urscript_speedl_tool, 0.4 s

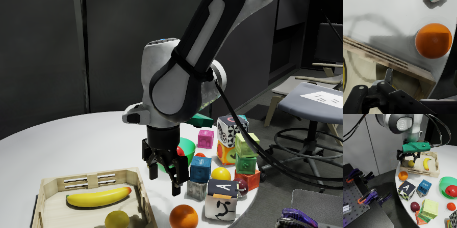R -16 446 693, 1 100 0, 62 -1 -79, 86. Camera 570, 0 35 94, 100 0 0

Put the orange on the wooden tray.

speedl(in_tool([0.034, 0.036, 0.026, 0.00, 0.00, 0.00]), a=5)
rq_move(6)
